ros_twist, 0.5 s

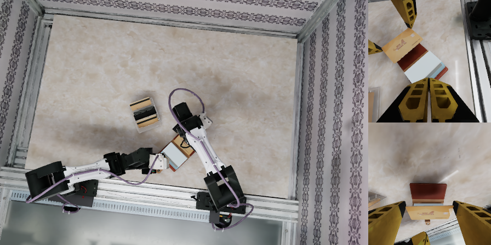R 241 -151 73, -3 -1 -100, -60 -80 2, 84. L 143 -55 64, 19 -72 -67, -98 -15 -11, 0. Camera 55 -150 1451, 18 2 -98, 11 -99 0

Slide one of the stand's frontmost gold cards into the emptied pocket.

right_twist: {linear: {x: 0.000, y: 0.000, z: 0.000}, angular: {x: 0.00, y: 0.00, z: 0.00}}
right_gripper: {position: 0.080}
left_twist: {linear: {x: 0.001, y: -0.011, z: -0.007}, angular: {x: 0.00, y: -0.01, z: 0.00}}
left_gripper: {position: 0.000}
